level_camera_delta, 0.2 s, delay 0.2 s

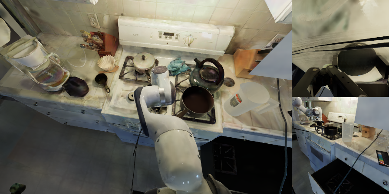R 102 800 327, 12 98 -16, 76 1 65, 66. Camera 804, 0 89 47, 100 0 0

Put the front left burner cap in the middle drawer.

R500454509500500499460
